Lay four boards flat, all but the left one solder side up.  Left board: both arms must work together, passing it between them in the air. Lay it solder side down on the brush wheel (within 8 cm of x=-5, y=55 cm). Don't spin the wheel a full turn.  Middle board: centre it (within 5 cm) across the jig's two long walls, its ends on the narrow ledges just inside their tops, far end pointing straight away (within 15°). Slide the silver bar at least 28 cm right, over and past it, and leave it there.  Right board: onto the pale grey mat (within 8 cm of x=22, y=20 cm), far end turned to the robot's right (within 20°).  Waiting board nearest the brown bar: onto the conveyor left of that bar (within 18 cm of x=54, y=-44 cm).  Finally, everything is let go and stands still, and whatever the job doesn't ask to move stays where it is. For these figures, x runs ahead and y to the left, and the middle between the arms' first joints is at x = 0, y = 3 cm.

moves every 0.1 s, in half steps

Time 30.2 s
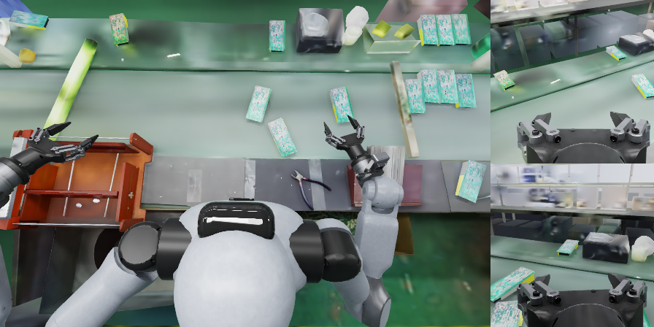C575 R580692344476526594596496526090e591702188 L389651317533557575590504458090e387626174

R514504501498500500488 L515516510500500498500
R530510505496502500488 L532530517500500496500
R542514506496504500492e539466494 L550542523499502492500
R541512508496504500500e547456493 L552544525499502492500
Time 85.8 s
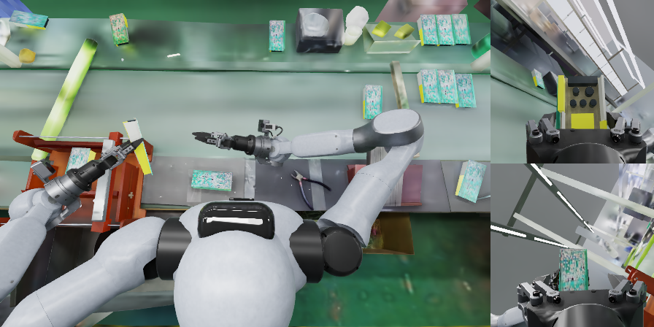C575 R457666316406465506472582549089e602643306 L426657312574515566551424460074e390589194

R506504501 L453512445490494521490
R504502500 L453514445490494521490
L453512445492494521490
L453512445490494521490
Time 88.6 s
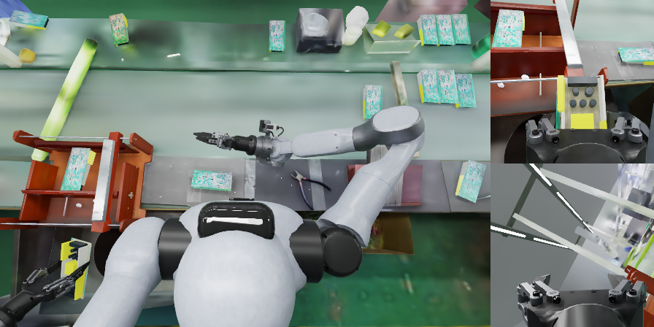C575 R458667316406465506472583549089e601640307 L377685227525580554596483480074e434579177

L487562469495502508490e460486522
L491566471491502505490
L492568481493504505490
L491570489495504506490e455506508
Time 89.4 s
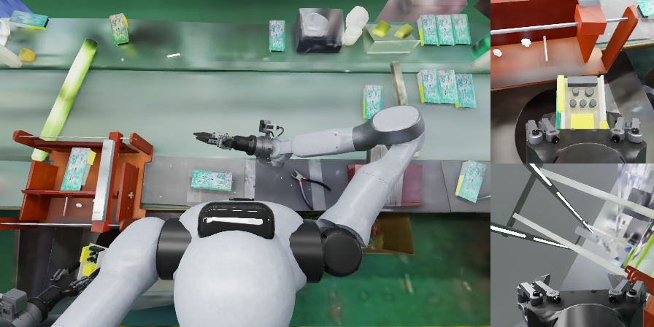C575 R458667316406465506472583549089e601640307 L372714221519587546596492475074e418583179

L498572504496504504490
L498570504495504506490e458524500
L497570506495504506490e456524502
L500572504495504506490
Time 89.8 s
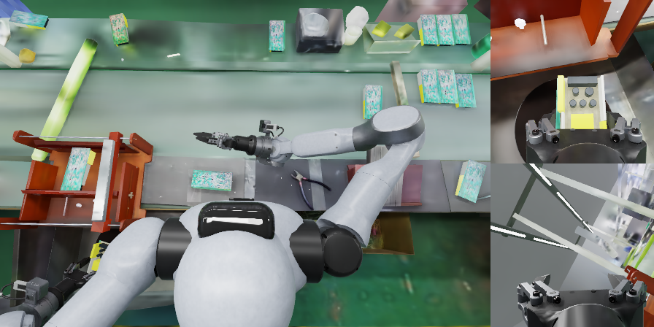C575 R458667316406465506472583549089e601640307 L371726222517589542596495472074e411587178

L499572506495504506490
L499572508495504506490
L499570510495504506490
L499566510496504504490
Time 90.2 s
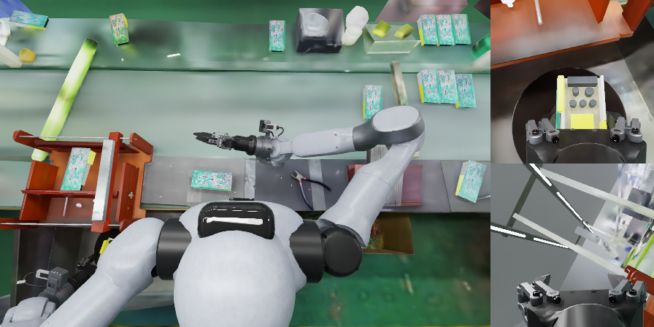C575 R458667316406465506472583549089e601640307 L369741223514591538595498470074e403595176

L499542506e469522507
L498534504498502504490e475516508
L498536500495502506490
L502534504
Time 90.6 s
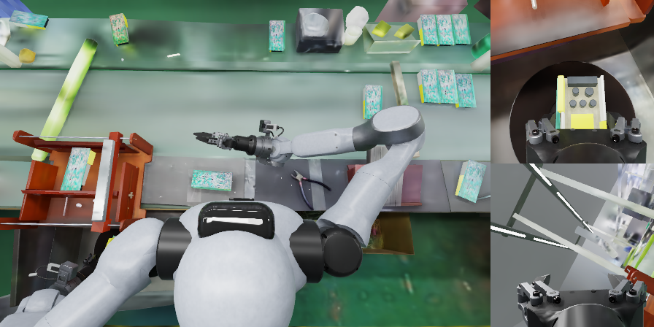C575 R458667316406465506472583549089e601640307 L369750225512593536595500468074e397600177

L501528506498502502490
L498518500
L500514500
L500516500500502502490
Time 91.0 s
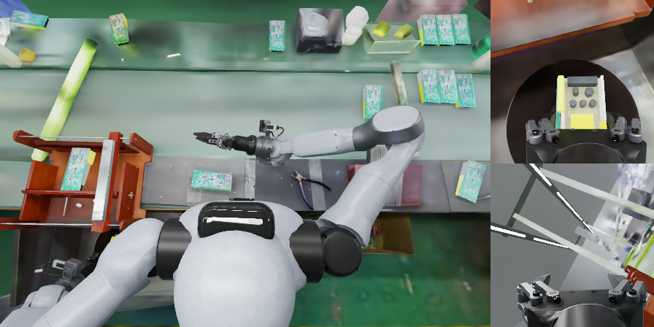C575 R458667316406465506472583549089e601640307 L369754226511593535594501467074e395603177

L500516500
L500514500
L498514500498500502490
L498512500
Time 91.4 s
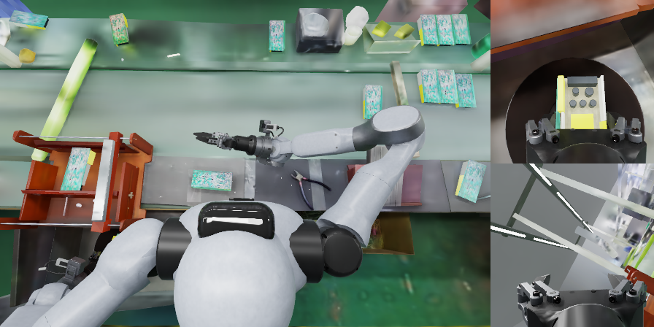C575 R458667316406465506472583549089e601640307 L369756226511593535594502466074e393605177

L500512500
L500508498
L500504498
L498502498
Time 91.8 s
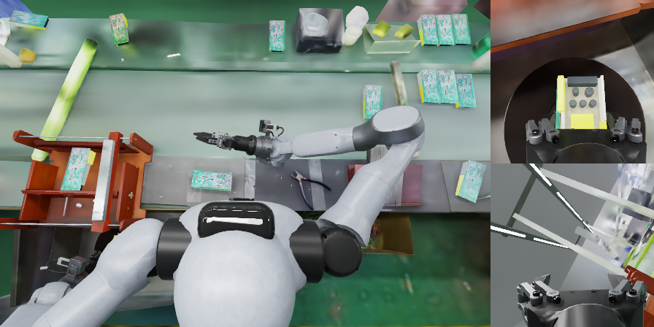C575 R458667316406465506472583549089e601640307 L369757226511593535594502466074e392606177

L498502498
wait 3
L500518498
L500536498
L502538500
L500532500
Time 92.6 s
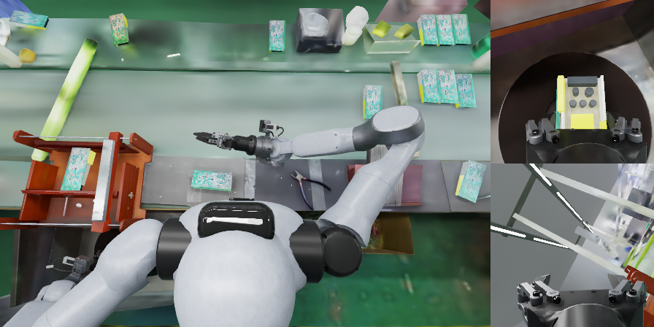C575 R458667316406465506472583549089e601640307 L369763226511593534594502466074e390610177

L500524498
L500520498
L500516500
L500514500
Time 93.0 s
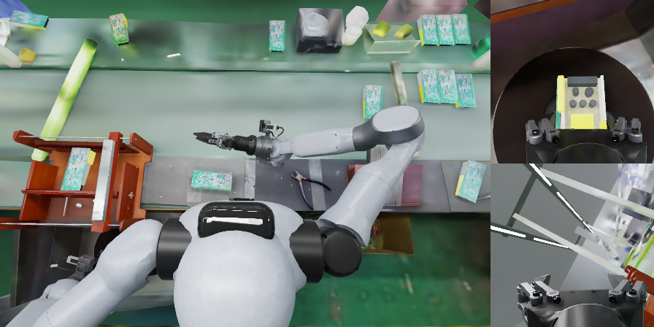C575 R458667316406465506472583549089e601640307 L369767226511593534594502466074e388613177

L500508500500502500517
L500502498500502500517e493498507
L500500500500500500513
hold
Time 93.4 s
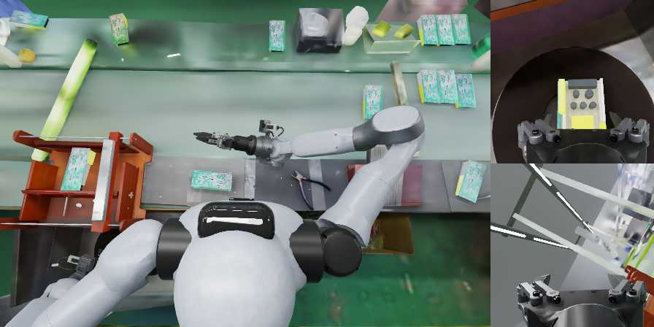C575 R458667316406465506472583549089e601640307 L369768226511593535594502465088e387614178

hold
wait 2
L500480500
L500460500
L498446498
